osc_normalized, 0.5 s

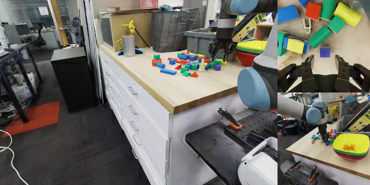R 424 -119 65, 0 0 -100, -50 -87 0, 46. Camera -101 582 303, 81 -34 -47, -42 -91 -6

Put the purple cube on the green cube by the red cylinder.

[-0.002, -0.001, -0.157, 0.000, 0.000, 0.000, -0.08]
